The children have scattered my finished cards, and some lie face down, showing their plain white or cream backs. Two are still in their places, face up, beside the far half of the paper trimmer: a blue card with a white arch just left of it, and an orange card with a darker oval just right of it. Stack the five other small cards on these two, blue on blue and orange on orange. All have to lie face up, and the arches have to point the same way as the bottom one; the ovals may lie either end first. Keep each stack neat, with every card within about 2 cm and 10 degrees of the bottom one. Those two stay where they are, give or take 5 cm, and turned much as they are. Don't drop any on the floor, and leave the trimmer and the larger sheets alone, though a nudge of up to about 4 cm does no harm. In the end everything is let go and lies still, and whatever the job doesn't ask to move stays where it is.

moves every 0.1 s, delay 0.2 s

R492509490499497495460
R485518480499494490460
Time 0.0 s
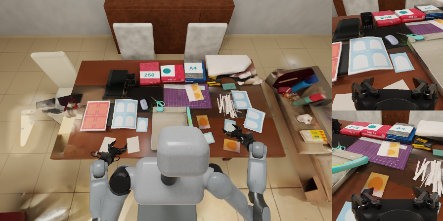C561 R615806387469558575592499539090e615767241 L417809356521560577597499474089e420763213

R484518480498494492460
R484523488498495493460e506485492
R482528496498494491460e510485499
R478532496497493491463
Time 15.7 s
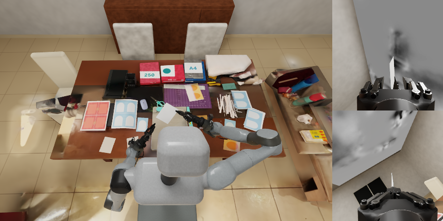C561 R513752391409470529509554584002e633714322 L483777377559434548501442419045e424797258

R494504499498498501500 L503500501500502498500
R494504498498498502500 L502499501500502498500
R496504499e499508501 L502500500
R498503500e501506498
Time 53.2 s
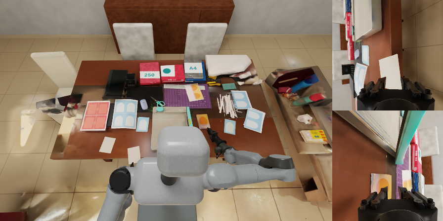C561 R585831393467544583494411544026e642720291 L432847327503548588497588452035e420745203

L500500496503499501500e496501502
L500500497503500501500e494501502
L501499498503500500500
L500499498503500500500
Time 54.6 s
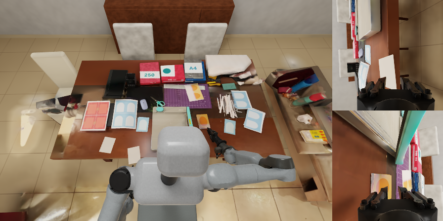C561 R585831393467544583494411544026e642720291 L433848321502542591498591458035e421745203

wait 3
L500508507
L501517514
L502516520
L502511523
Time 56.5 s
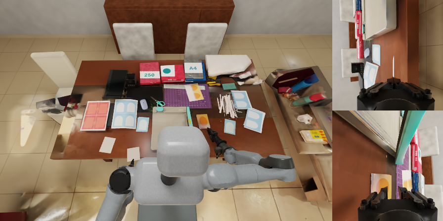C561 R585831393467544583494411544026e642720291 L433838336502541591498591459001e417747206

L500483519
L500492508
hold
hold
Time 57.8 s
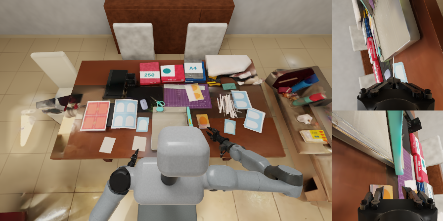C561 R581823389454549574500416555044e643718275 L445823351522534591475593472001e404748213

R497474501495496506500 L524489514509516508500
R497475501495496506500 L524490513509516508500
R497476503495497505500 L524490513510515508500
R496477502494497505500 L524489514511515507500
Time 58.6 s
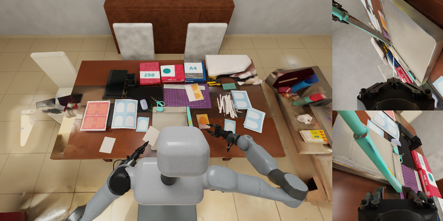C561 R575806386436552557507430571044e642719265 L468810363557517580450585518001e389758232

R494477503493496505500 L523489514513513506500
R493477503493495505500 L524490514514513505500
R492477504494495504500 L522491515514513505500
R491478503494496504500 L522491514514512505500
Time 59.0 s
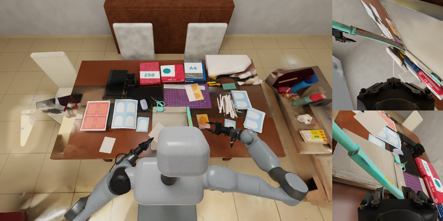C561 R573798386430552548508438578044e642719266 L477805367569509572449576540001e387764241

R491478503493496504500 L522491515515511505500
R492479503493496504500 L523490515516511504500
R491479505493496503500 L523490515516511503500
R490480504492495503500 L523490515516511503500
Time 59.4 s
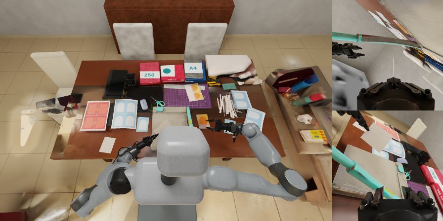C561 R569789385423552536506449586044e642719272 L488799372582498557454559567001e388773254

R489478505493495504500 L523491515516510502500
R489479505493496503500 L523490516516510501500
R488481505492496503500 L523491516516509501500
R486481505492495503500 L523490516517509501500
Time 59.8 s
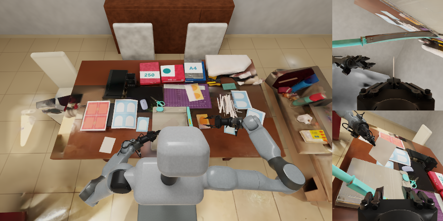C561 R565781385418551525503460592044e643719279 L498794377590489542465539585001e393782268

R486482506492495503500 L523491515517509500500
R485482506492495503500 L523491516517509499500
R485488507493496502500 L521493515515507499500
R486493507494496502500 L518494513513506499500
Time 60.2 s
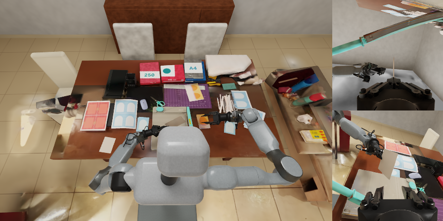C561 R560774386414549514499472596044e643719288 L507789381594479526477515596001e401790282

R488497506495497501500 L515496510510505499500
R493499504497498500500 L509499507505502500500
R493500502498498501500 L507500505504502500500
R494500503497499501500 L508500504506503499500
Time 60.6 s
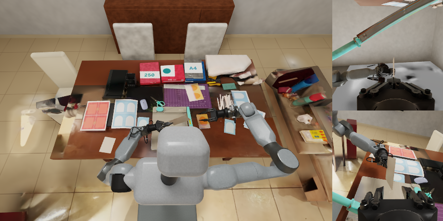C561 R556771388412548506496479598044e642718296 L513785385595474514485499599001e408793294

R494501502497498500500 L509498505506503499500
R495501502497498500500 L507501504504502500500
R495501502 L505500503503501500500
R496501502498499501500 L506500502503502499500
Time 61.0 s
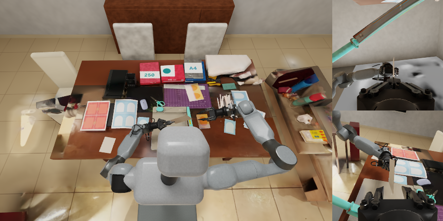C561 R553771389412547502493482598044e641718300 L516784387595472509488491599001e412794300

R496501501497499501500e498494508 L506500501503502499500
R496502501e498494509 L506500503503501500500
R497499502 L504501501
R498498503 L503501500
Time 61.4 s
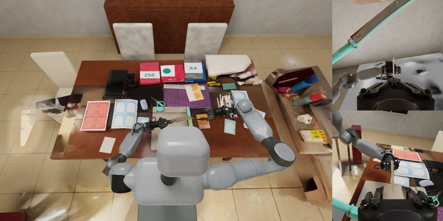C561 R552771389411546500492485599044e640717303 L518783388595470506490487599001e414794303

R499499502 L502502499
L502502499
L502502499
L502502499
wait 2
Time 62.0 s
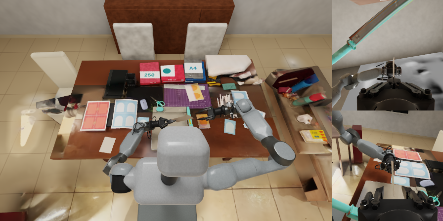C561 R551771390411546499492485599044e640716304 L519783388595470505490485598001e415794303

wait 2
R491504500
R484508500
R486508497
R489509496
R490508498
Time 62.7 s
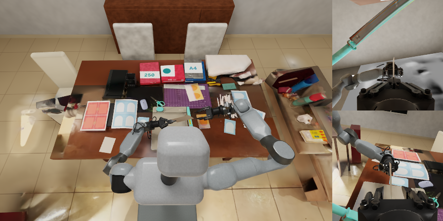C561 R548772391411546500492485598044e640716305 L519784388595470505490486598001e415794303

R489508497
R491507497
R494505497
R495505497
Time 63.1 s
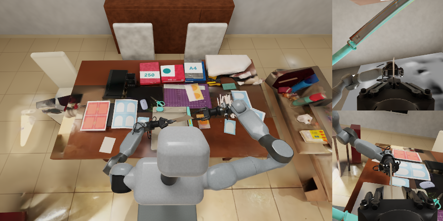C561 R544774391411546500492485599044e639716306 L519784388595470505490486598001e415794303

R494505498
R493506498
R493506498
R495505498
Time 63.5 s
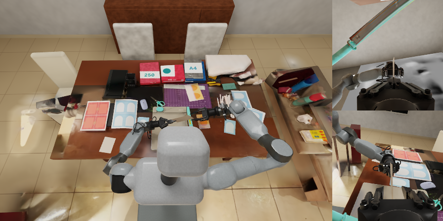C561 R542775390411546500492485598044e639716307 L519784388595470505490486598001e415794303

R498503497499499500460
R500502498499500500460
R500502498499500500468
R500502498499500500487
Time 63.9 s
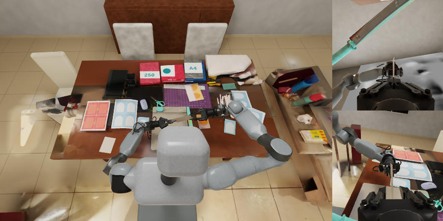C561 R540776390411546500492485599023e639716308 L519784388595470505490486598001e415794303

R500502499
R500502499
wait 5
L500500500500501499530
L500500500500501499530
L500500501500500500523
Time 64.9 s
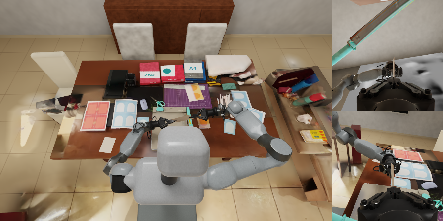C561 R540777390411546499492486599002e639716308 L519784388595470505491486598004e415794304

L499501501500500500506
hold
hold
hold
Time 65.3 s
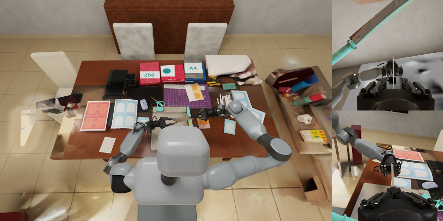C561 R540777390411546499492486599002e639716308 L519783388595470504491485599030e416794304

L485504499500500500510
L471508498500500500510
R508501514505503498500 L463513500500499501508
R516502527510506496500 L465512499
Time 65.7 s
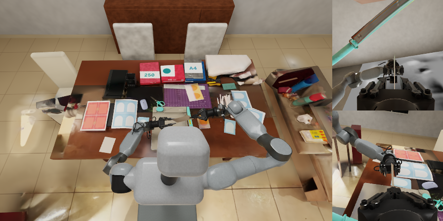C561 R540777390411546499492486599002e639716308 L518784387595469503492485599032e415794304

R519500532511507496500 L468511499
R519502531511507496500 L468512502495497504460
R520504532511508496500 L468513504490495507460
R520505530510507496500 L470510503490495508472
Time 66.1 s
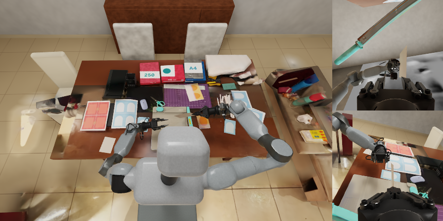C561 R545779399414550511497475597002e639716307 L502789387596471505491486599034e408791301

R521507529510507496500 L472509501491495508492
R522509529511507495500 L470509501491495508500e469479486
R522512526510507495500 L471510501491495507500e470478488
R522514524509507495500 L472510499490495507500
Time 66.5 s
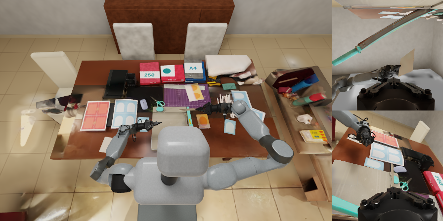C561 R553781411420553527504460592002e640716306 L490793390597484515484499599000e398786295

R523517523509507495500 L472512498489495507500
R522517522509507495500 L472510499490495507500
R523521519509507494500 L472509500491494507500
R523523518509507493500 L470510499491493507500
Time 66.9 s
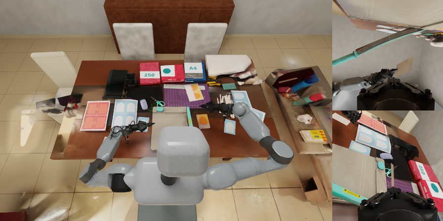C561 R561786421426554540508448585002e640717305 L480798391597495523477510597000e388778290

R522523515508506494500 L471509499491494506500
R521526512508506494500 L472509499490493506500
R523529510508507493500 L470510500490492507500
R522530507507507493500 L472510498491493506500
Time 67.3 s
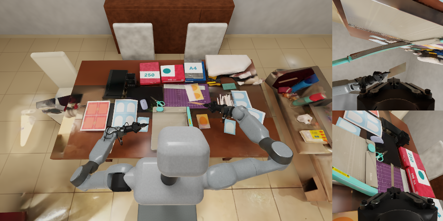C561 R571794430437554555510435575002e640718304 L467803392594510533466522591000e379769284

R520531502507506493500 L472510499491493505500
R520534498508506492500 L471512498491492506500
R518535495507506493500 L471510499492492506500
R515535489506507493500 L473510498491492505500
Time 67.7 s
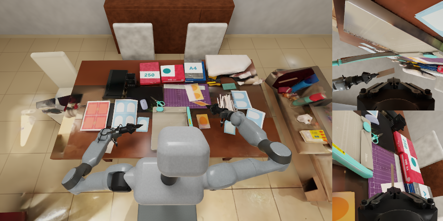C561 R579803434447553566509426567002e640719304 L457807392589522540455529584000e374761280

R513535484506507492500 L471512498491491506500
R509534480506506492500 L472511498492492506500
R507532475506506492500 L473511497492492505500
R503529471506506492500 L472511498492491505500
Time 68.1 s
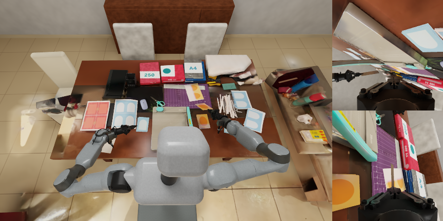C561 R586817431462550578505417556002e640722303 L443812393580536548441535572000e369751276

R500527471504505493500 L474511498492491505500
R499519480502503496500 L485506498495495503500
R497512483502503497500 L489505498497496502500
R498509484503503496500 L487505499496495502500
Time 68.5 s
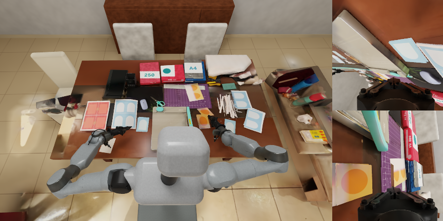C561 R588826422474547585500413548002e640724303 L432817393571547553430538560000e366742275

R495511482502502496500 L487505499496496502500
R496509486501502497500 L490503499498497502500
R496507488501502498500 L492504499498497501500
R498506491501502498500 L494502499498498501500
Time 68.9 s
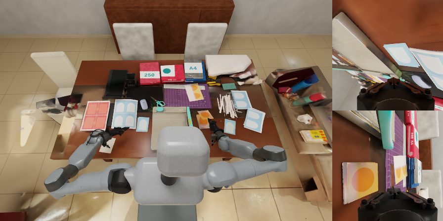C561 R588829417480545587497411545002e640725303 L428819393567551554426539555000e365738275

R498506492 L495502500498498501500
R498504493501501499500 L495501500
R500503493 L496501500499498501500
R499505492501501499500 L495501500
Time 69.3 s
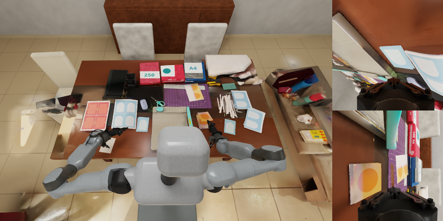C561 R587831414484544588496410544002e640726304 L425820393564554555423539551000e364736275

R500504494 L497501500499499501500
R498504496
R500502498
hold
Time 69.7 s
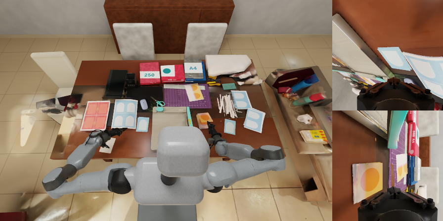C561 R587832412486543589495410542002e639727305 L423821393562555556422539549000e364735275

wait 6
R498513500500501498500 L489505499498495502500
R496527499500503498500 L477510499495491503500
R491527498 L474513497493491504500
R492518498 L474513497493490504500
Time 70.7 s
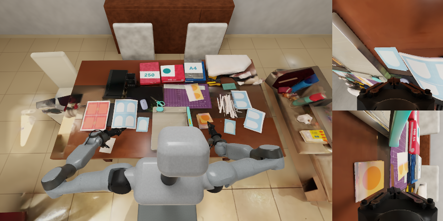C561 R588833412487542590495409542002e639728306 L421822394559557557420538545000e363733275

R497510500500499500526 L474513496494490504500
R498509499500499500526 L475514496495490504500
R499518495500500500520 L474515496495490504500
R499526492500500500506 L475514496495490504500
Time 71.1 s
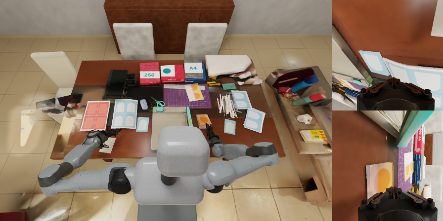C561 R586842411489543590495410543005e636733312 L410827393547565560412537529000e362726277

R498520487 L475514496495489504500
R499508485 L475514496495489504500
R501500478 L476516495495489504500
R504498471 L476517495496489504500
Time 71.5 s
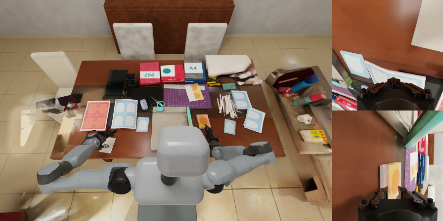C561 R586849408489543590494410542026e634737314 L397834393532572561406532510000e362723279

R505486472 L478516495497490503500
R505477479 L481513496497491503500
R505473487 L484511497497492502500
R504483494 L492506499499496501500e502512493
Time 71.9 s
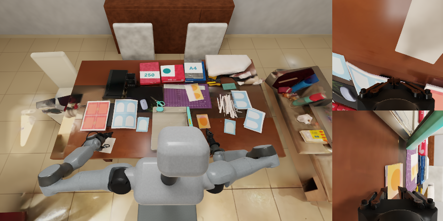C561 R587846398488543589494410543026e637734309 L388840392518577561404527495000e362726277

R503485497 L492506499499497501500
R501484499 L491506499499496501500
R501483499 L491506499500496501500
R502486500 L493506498500497501500
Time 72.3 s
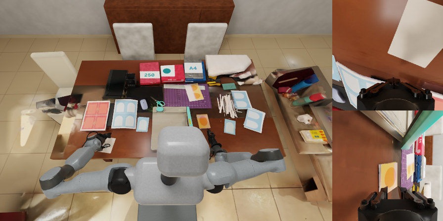C561 R587839395488543589494410543026e640729302 L384843391513579560404525488000e363730274

R501489500 L494505498499497501500
R501491500 L495504499
R500492500 L496503499500498500500
R501492500 L496505498
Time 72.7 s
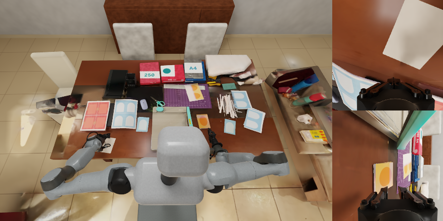C561 R588834394488543589494410543026e641726298 L381844391509580560404523484000e363732273

R501492500 L496505498499498501500
R501492501 L496504498
R500494501 L498502499
R500496502 L499502499
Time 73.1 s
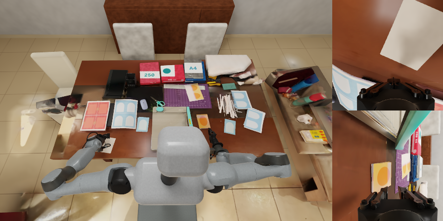C561 R588832393488543589494410543026e642725296 L380845391507580560404522481000e364733273

R500498502 L499502499
R500498502 L499502499
R500498502 L500502499
R500498502 L500502499
R499499501
R499499501
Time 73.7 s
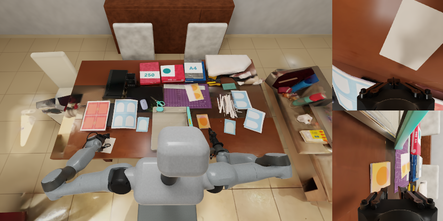C561 R588831393489543589494410543026e642724295 L380845391507580559404522481000e364734273

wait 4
L499509499
L499518498
L499520497
L499514499
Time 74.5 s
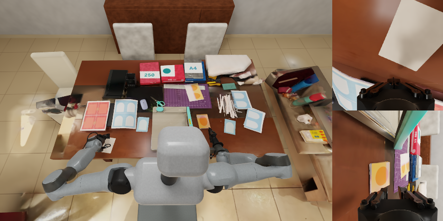C561 R588831394489543590494410543026e642724295 L380848391507580560404522482000e364736272

L498510496494499501500
L498509491488499501500
L498503489492500501500
L498503483
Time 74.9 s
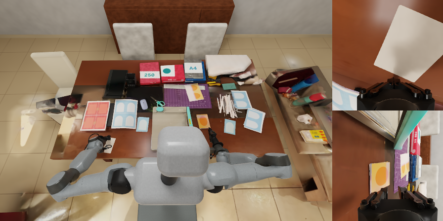C561 R588831394489543590494410543026e642724295 L379854389506582557404521480000e366742271

L498503473
L498503468
L498503465
L498504464
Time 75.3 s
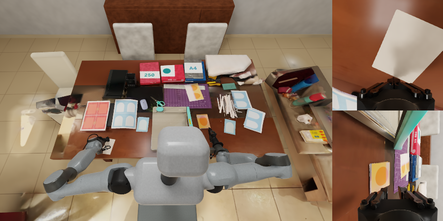C561 R588831394489543590494410543026e642724295 L377853383505585553404519478000e364734274

L499505463
L499505463
L500505470497501500500
L501504478
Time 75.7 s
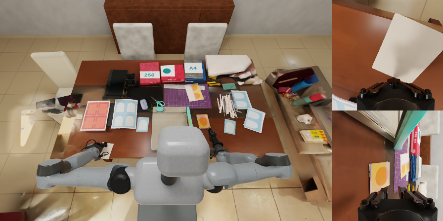C561 R588831394489543590494410543026e642724295 L375853373505584553404519478000e362716284

L502497487
L502491492
L501486491502495495514
L500486485506490490512
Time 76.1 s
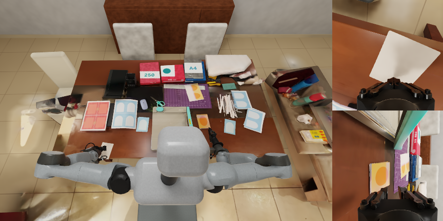C561 R588831394489543590494410543026e642724295 L375852365505586551404519478000e363707293

L497493474507488489534
L496495474507488489526
L496498473506488488518
L495499473506488487500
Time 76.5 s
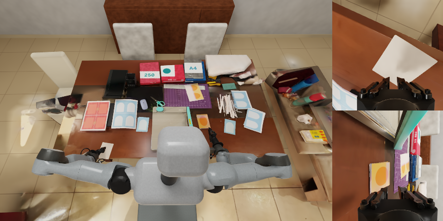C561 R588831394489543590494410543026e642724295 L373847360509579560412534468025e364702294

L494499473507488487500
L493500474507488487500
L493501474506489487500
L493501474506490487500
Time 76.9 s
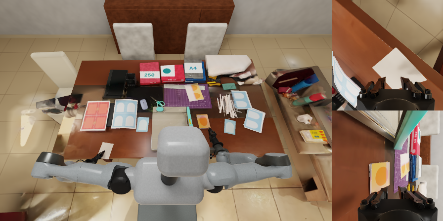C561 R588831394489543590494410543026e642724295 L372845351512572569425552459036e363705291

L493501474506490486500
L493502473505490485500
L492503473505491485500
L493503473506492485500
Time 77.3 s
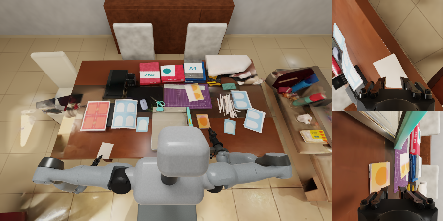C561 R588831394489543590494410543026e642724295 L369845341516561577444570456036e362711286

L494503483503495492500
L494504485502496493500
L495501487503495491500
L495504483503495491500
